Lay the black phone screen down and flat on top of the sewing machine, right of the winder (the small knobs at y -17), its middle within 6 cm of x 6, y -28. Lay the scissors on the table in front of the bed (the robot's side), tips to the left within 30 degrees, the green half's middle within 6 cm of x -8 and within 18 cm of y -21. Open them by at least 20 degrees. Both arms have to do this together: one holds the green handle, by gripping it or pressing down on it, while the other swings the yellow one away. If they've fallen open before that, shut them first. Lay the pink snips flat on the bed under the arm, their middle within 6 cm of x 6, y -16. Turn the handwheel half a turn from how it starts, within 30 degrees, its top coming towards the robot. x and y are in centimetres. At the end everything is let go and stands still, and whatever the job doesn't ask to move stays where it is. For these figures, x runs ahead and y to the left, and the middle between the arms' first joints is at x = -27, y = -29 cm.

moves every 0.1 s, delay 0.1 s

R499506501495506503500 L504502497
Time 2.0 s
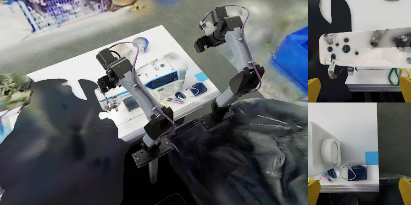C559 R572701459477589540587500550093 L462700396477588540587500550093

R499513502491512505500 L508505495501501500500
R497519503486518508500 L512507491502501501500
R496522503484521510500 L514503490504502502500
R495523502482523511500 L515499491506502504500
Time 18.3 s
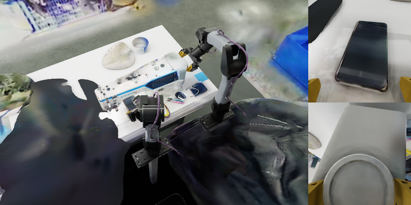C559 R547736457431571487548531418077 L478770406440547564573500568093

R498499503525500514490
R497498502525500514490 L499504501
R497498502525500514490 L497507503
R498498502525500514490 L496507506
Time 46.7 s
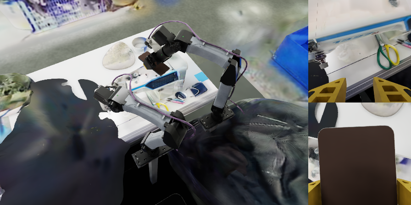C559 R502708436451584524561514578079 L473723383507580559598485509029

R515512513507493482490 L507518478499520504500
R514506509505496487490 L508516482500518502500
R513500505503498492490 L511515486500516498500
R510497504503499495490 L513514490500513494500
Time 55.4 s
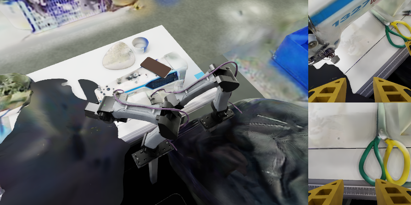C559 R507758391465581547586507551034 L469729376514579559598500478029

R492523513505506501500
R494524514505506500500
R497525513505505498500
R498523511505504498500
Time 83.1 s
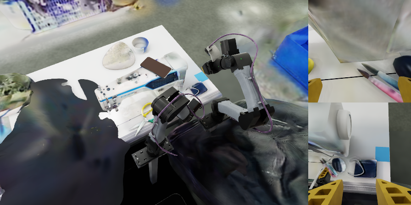C559 R575713436464577553582500557036 L530767416458543580590505544089

R490516500500487501495 L488502473489510499500
R489519501500485501500 L488500472488510498500
R484527500499480502494 L489498474486513497500
R480530501500476503494 L490500476483515496500
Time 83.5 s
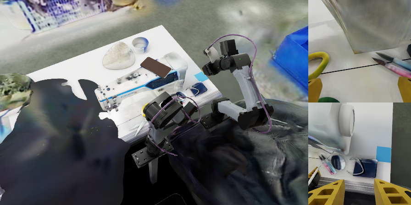C559 R574717435461578549576498565028 L525767408464551578593509537089

R478536501500472504492 L483496477482515495500
R477538500501469505495 L483491483484514494500
R478538500502468507492 L484485487486513493500
R478537498503467508494 L483485486487514493500
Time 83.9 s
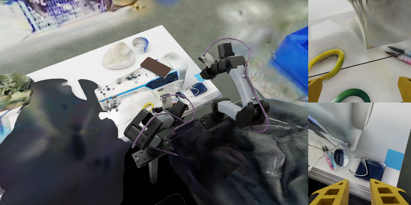C559 R570729435451579535558499582019 L516762403473561575595506529089

R479537496504468508492 L482484483489514493500
R480537494504468509495 L484482482491514493500
R483537492504470509494 L496489486493513495500
R485537492504471510500 L508494492494512496500
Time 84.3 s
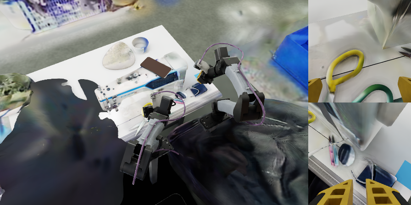C559 R566743434440578518529501596006 L506757398479567571597503525089

R485538489503472510492 L515494499497511496500
R486538486502473511495 L515490504500508496500
R487536483502475511500 L514486508503506495500
R488534482501477511500 L513484509505505495500
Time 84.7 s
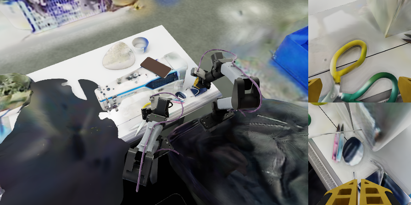C559 R564754432436577503507502600000 L507759396483571568598504520089

R490523484501483510500 L510484509505504495500
R491520483500485511500 L507489507504502497500
R491518481499487511500 L504493504503501498500
R491520479497488510500 L502495503
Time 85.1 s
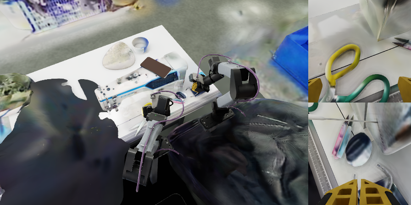C559 R563763430434575493488499599000 L509756397487570570599501517089

R493514480496491509500 L501496503
R493510481496492509500 L501497502
R493509481495493509500 L501497502
R493509479494494509500 L500497502
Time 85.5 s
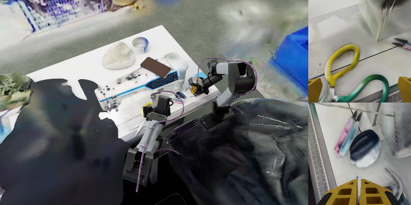C559 R562766429433574489480497598000 L509756397488570570599501517089

R494509478494495508500 L500498502
R494507478493496508500 L499498502
R494507478493496508500 L499499502
R494507478492496508500 L499498502
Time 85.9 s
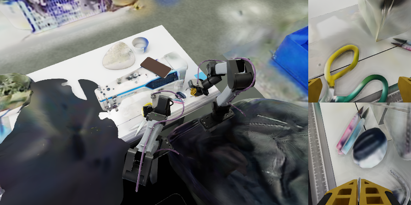C559 R562769428433573486475496597000 L509756397488570570599501516089

R494504478492497508500 L499498501
R494502480492499507500 L499499501
R494500480492500507500
R494499480492501507500
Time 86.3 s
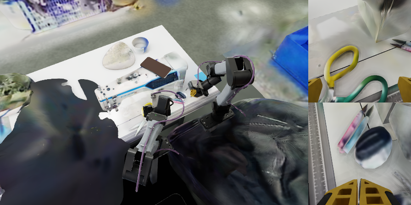C559 R562770427433573485472495596000 L510755398488570571599500516089

R494499480491501507500
R494499480491501507500
R495498484492501506500
R496497489494500505500
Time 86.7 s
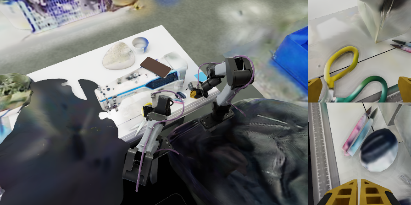C559 R561771424430570482473498596000 L510755398488570571599500516089

R498497493496500503500
R499498494497500501500
R500499495
R501500497
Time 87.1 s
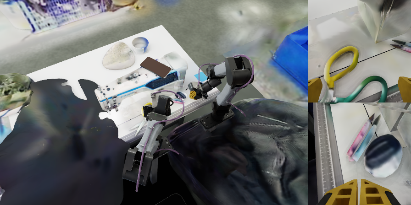C559 R561770423428567480473499596000 L510755398488570571599500516089

hold
hold
hold
hold
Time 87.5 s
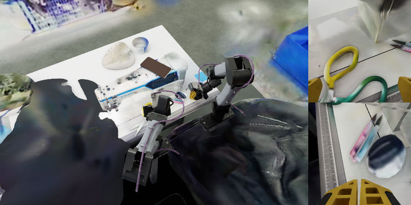C559 R561770422429567479473501596000 L510755398488570571599500516089

hold
R498505499
R496509498500500500500
R492512497500500502500
R490513499
R487511501501500504500
R486508502502500505500
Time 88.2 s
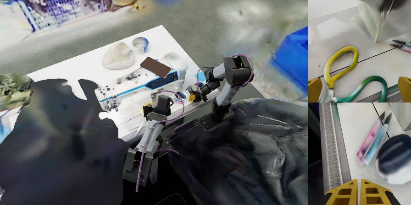C559 R559774418429566476471503596000 L510755398488570571599500516089

R485504502501500507500
R485502499501500509500
R485501496500499510500
R485500493499498511500
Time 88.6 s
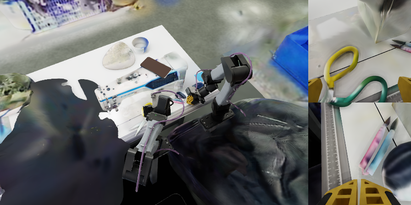C559 R556775415426561474469503595000 L510755398488570571599500516089

R485499493499498511500
R486498494500498511500
R488498497501498509500
R489498498501499508500
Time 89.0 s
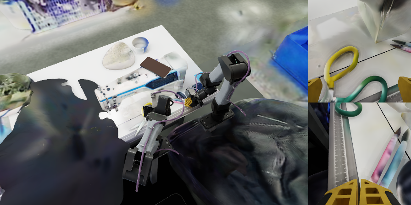C559 R553775411422554469465503594000 L510755398488570571599500516089

R489499499501499507500
R490499498500499506500
R491500499500500506500
R491499500500500506500
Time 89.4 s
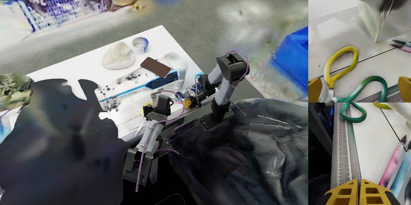C559 R550775409420551467463502593000 L510755398488570571599500516089

R491499499500500505500
R492499502501500504500
R494499503501501504500
R495499505501501503500
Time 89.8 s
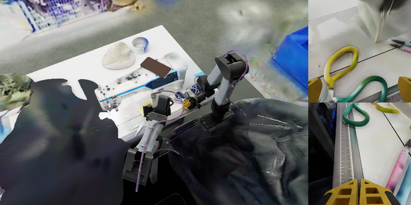C559 R549775408419548466463502593000 L510755398488570571599500516089

R496499504501501503500
R496500504
R496500504
R497500503
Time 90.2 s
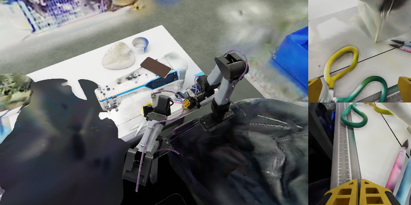C559 R549775409418547467463501593000 L510755398488570571599500516089

R498499502
hold
hold
hold
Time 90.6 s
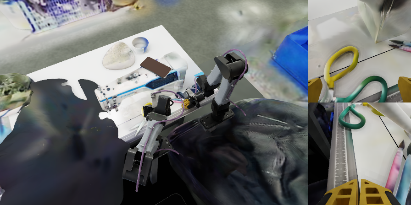C559 R548774409418546468463500593000 L510755398488570571599500516089

hold
R505499501500501498500
R509497502501502497500
R516493506502505494500
R522490511504508491500
R524492514505510487514
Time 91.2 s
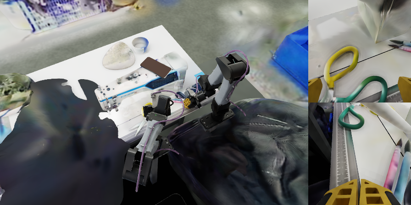C559 R552772412416548475471500596001 L510755398488570571599500516089

R523496512503510485509
R519500509502508486506
R516503510500509487500
R513505511499510487500
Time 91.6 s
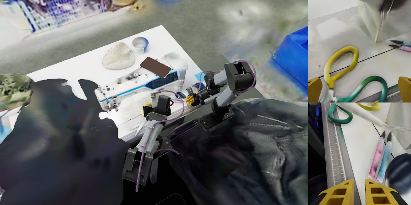C559 R555770415418556484479498598009 L510755398488570571599500516089

R511505512499510488500
R510505511499510489500
R508507511499510490500
R507509511500511491500
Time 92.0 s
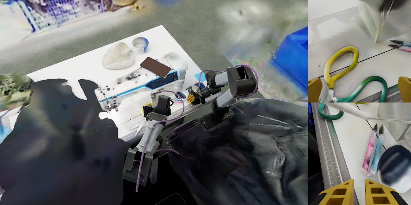C559 R556770417420560489486501599009 L510755398488570571599500516089

R506509512501510492500
R505507511503508493500
R504505511504505494500
R504504509504503495500
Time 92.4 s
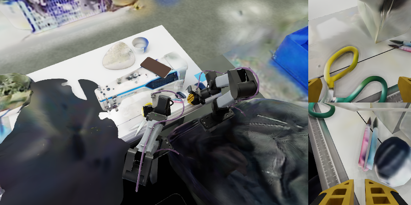C559 R557772418422562493494503600009 L510755398488570571599500516089

R505504509504502495500
R505504507504501495500
R505504507504501495500
R504503506503501496500
